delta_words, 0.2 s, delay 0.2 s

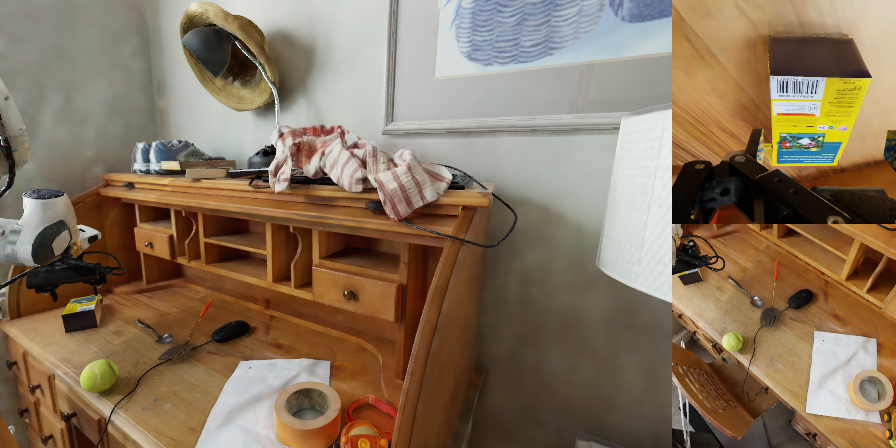R -730 387 876, -22 90 38, -87 0 -49, 89. Camera 478, 0 20 98, 100 0 0

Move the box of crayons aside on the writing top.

R left 4 down 56 away 13 tipaway 0
